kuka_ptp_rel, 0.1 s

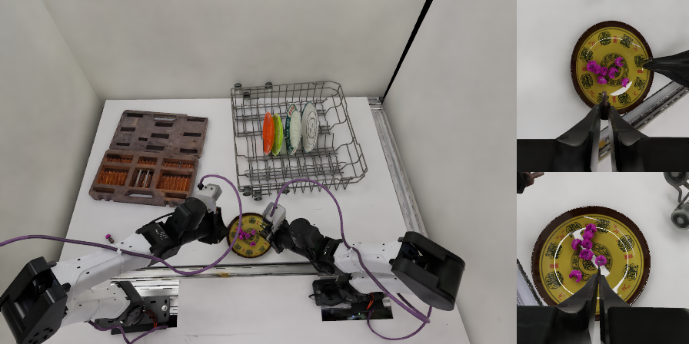R joints 52 64 6 33 1 0, 183 -75 59, 57 71 -41, 78 -63 0, 2. L joints -52 69 33 -5 1 -33, 185 39 105, 47 -60 -65, -45 -79 41, 10. Camera -166 -9 984, 52 -7 -85, -10 -99 2

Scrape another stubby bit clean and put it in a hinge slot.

R: PTP_REL {A1 0.42, A2 -2.25, A3 -0.48, A4 -1.14, A5 -0.03, A6 0.03}
R: GRIP(0.0)
L: PTP_REL {A1 4.72, A2 3.36, A3 3.32, A4 -1.40, A5 -0.02, A6 3.31}
L: GRIP(0.0)
